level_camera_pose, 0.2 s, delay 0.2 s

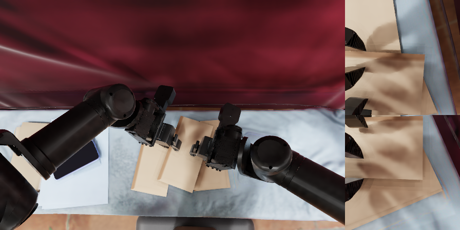R 58 756 126, -23 97 8, 91 24 -33, 32. L -34 759 158, 27 96 -11, 90 -29 -32, 26. Camera 797, -4 94 33, 100 4 0
R514689282477597508591524467032 L492690289527596489590471468026

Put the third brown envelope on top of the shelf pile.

R502689281472596508592530473030 L481689287529595491592470474025
